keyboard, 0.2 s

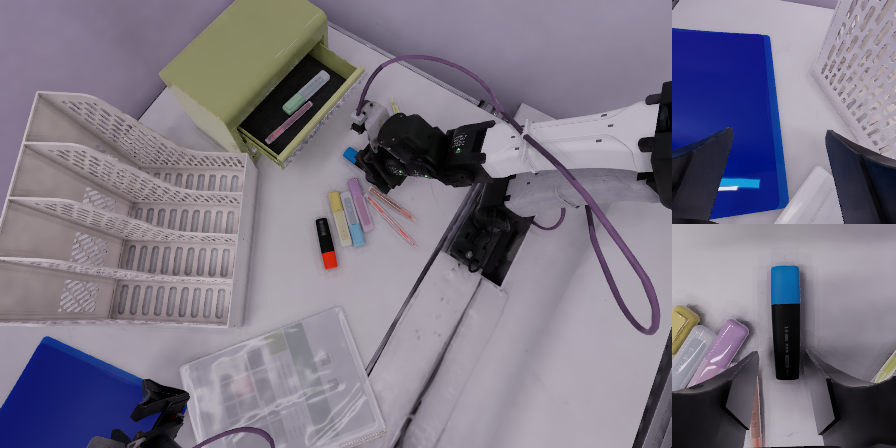R 76 704 303, -54 75 39, 60 2 80, 44. L -336 641 -142, -84 19 50, 49 -12 87, 87. Camera 736, -1 97 25, 100 1 0

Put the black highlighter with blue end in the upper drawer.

R> a3 f4 w2
